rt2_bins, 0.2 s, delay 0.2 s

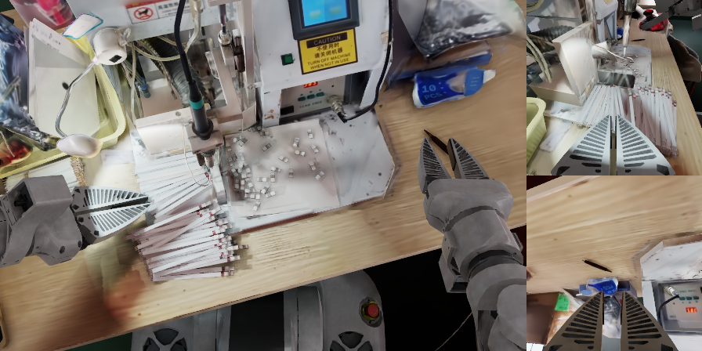R 592 -269 60, 84 -1 -55, 1 100 0, 30. L 512 173 25, 37 -67 -64, -88 -48 0, 6. Camera 285 -12 798, 33 0 -94, 1 -100 0

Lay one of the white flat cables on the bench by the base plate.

0 128 128 128 128 128 128 188 129 126 126 128 128 128 239
